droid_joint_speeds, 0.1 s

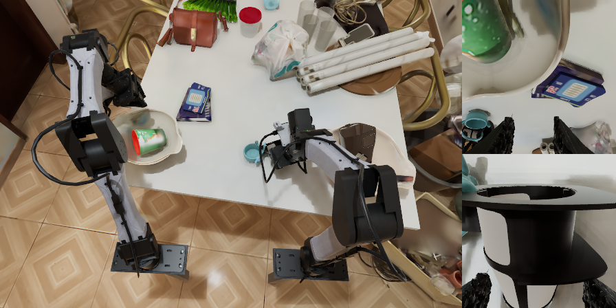R joints 10 92 52 -31 -5 -12, 325 -162 48, 30 13 -95, 38 -93 -1, 65. L joints 17 126 128 -88 24 -89, 433 288 180, 16 -38 -91, 96 26 6, 31. Camera -91 6 858, 46 0 -89, 4 -100 1

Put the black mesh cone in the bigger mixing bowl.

[0.00, 0.07, -0.04, 0.10, 0.00, 0.00, 0.30, 0.00, 0.00, 0.03, -0.01, 0.01, 0.00, 0.68]
